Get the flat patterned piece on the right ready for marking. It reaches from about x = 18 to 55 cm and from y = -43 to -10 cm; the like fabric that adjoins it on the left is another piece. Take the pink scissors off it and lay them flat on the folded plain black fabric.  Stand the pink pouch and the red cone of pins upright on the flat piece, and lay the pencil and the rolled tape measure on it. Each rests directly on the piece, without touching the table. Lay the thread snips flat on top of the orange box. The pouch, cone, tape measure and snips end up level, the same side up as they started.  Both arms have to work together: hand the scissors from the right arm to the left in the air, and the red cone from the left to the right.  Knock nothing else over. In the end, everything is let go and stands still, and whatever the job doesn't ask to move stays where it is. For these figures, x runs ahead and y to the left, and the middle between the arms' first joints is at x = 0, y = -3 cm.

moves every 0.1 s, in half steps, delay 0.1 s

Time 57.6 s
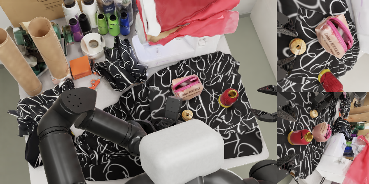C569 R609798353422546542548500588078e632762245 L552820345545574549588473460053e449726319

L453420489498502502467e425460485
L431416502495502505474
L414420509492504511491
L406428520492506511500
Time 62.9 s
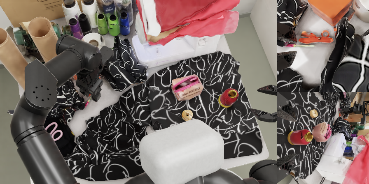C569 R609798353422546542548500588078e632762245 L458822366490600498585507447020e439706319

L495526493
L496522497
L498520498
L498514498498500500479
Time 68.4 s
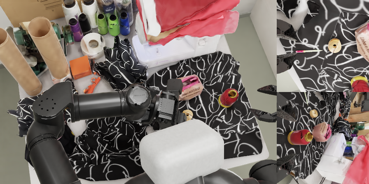C569 R609798353422546542548500588078e632762245 L543807323532594490592467480030e442729316

L397446527517510509500e426468468
L390462542519508509500e429478463
L395472549521510507500
L394486557521510509500
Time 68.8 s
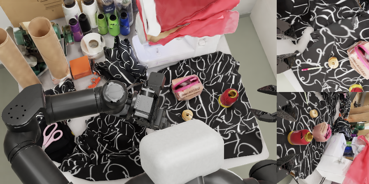C569 R609798353422546542548500588078e632762245 L522798329525597499592476469030e428722310

L396492559519508507500
L393498563517508507500
L393498565517508509500
L398504569519506509500e467500465
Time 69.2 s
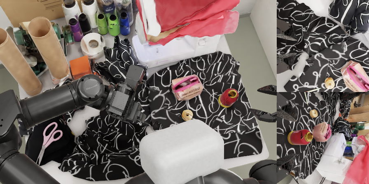C569 R609798353422546542548500588078e632762245 L498798342519597512590487457030e417717302

L402510572519508507500e471508465
L408520571518508503500
L412524575520506503500
L416532574517506505500
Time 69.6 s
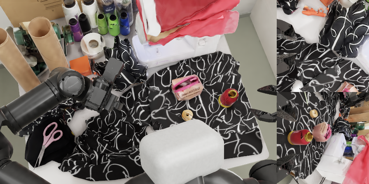C569 R609798353422546542548500588078e632762245 L481801355517596523587496451030e412717297

L420538573517508505500
L426538572517508505500
L431536564514506502500
L450528547510504502500
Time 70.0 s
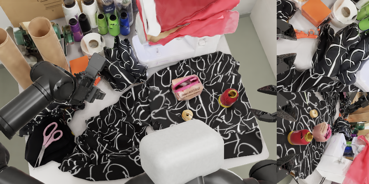C569 R609798353422546542548500588078e632762245 L466808371516592535583506445030e410719293

L461524530508502503500e498516490
L484512512e499514494
L495502503
hold
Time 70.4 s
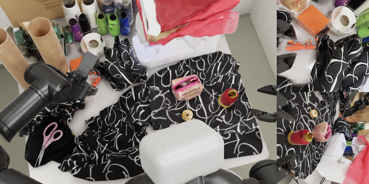C569 R609798353422546542548500588078e632762245 L459812376515591538582510444030e409722292

hold
hold
L504514513
L511528524
L514548526
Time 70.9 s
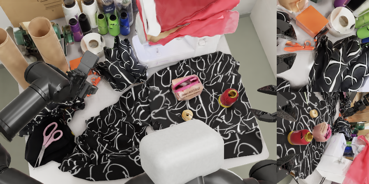C569 R609798353422546542548500588078e632762245 L460814379516591539582510444030e411723293

L514560524
L508552513
L505536505
L500526502
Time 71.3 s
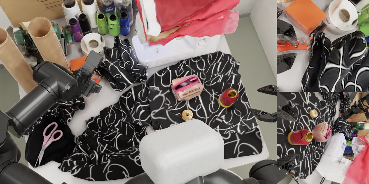C569 R609798353422546542548500588078e632762245 L462823383516591539582510444030e415727297

L500526500
L500518498498500500469
L502508498498500500469
L502502500500500500478
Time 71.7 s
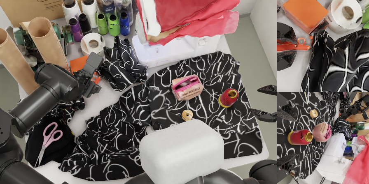C569 R609798353422546542548500588078e632762245 L462826383516591538583509444020e416728298

L500502500500500500480e501510496
L500502498500500500480
L502502498500500500480
hold
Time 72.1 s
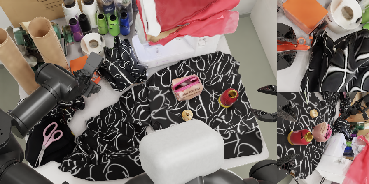C569 R609798353422546542548500588078e632762245 L462826383516591539583509444020e416729297

hold
L501500494498490502490
L503498490496482501490
L506494485492470501490
L507490481491460503490
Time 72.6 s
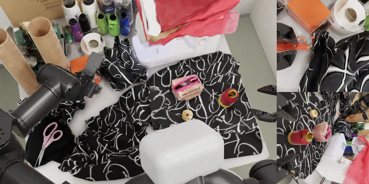C569 R609798353422546542548500588078e632762245 L462826381511592538588509453020e417730298

L510488471491460503490
L510488461494464501490
L507482457498468500490
L501476454502474498490e478522458
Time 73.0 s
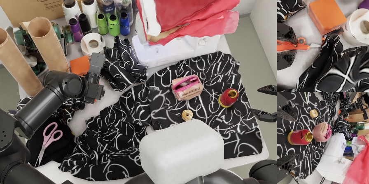C569 R609798353422546542548500588078e632762245 L464824373498594533598509481020e417735296

L489450478508468499490e478516460
L483428504512458500490
L476426541512456500490
L473438561510460500490
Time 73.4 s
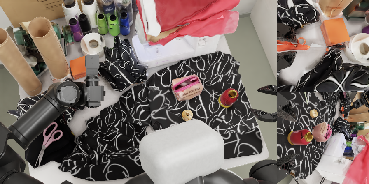C569 R609798353422546542548500588078e632762245 L460813371487592536599510508020e416737292

L467462596508468499490
L466484618504476499490
L461494622502478500490
L464494616502478500490
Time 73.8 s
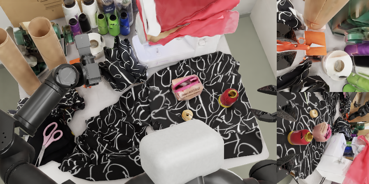C569 R609798353422546542548500588078e632762245 L454809389481591536596509526020e422736299

L475508581502484500490
L484522550502492500490
L491528519
L495520505
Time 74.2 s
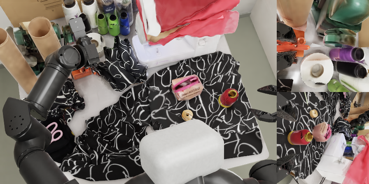C569 R609798353422546542548500588078e632762245 L450812403478591535594509534020e432734309

L500510502
L500504500
hold
hold
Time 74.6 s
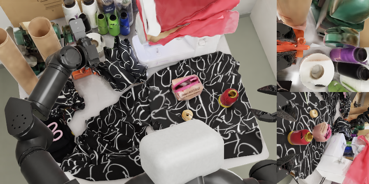C569 R609798353422546542548500588078e632762245 L450813403478591535593509534020e433734309

L498500502500498500514
L498498502500498500513
L500480500500500500511
L502460500500500500505
L508434489
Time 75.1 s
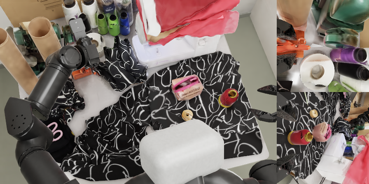C569 R609798353422546542548500588078e632762245 L450812403478591534593510535031e432734309

L514418474
L523430441
L527446413
L528460395500502498532
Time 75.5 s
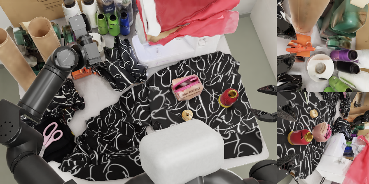C569 R609798353422546542548500588078e632762245 L454797391477591534593510535032e423732303

L528460393500502498532
L526466399500502500524
L521472404500502502509
L511480427
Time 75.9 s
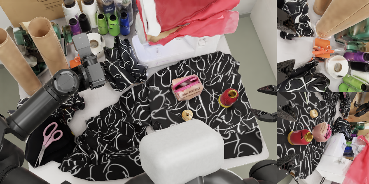C569 R609798353422546542548500588078e632762245 L460790371478591535593509535063e413730293

L504486448
L502494474
L499498492
hold
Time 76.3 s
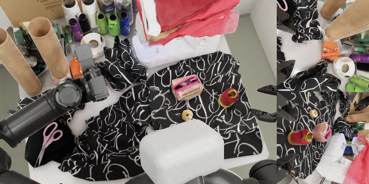C569 R609798353422546542548500588078e632762245 L460789365478591535593510534064e409724291

hold
hold
hold
hold
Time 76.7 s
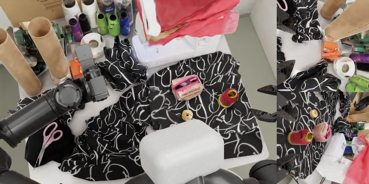C569 R609798353422546542548500588078e632762245 L460788365478591535593510534064e409724291

hold
hold
hold
hold
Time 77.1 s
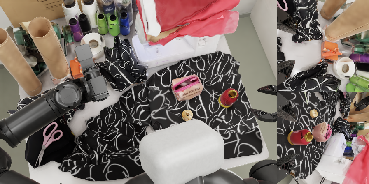C569 R609798353422546542548500588078e632762245 L460788365478591535593510535064e409724291

hold
hold
hold
hold
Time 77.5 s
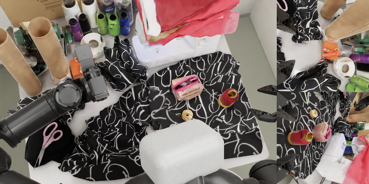C569 R609798353422546542548500588078e632762245 L460788365478591535593510535064e409724291

done
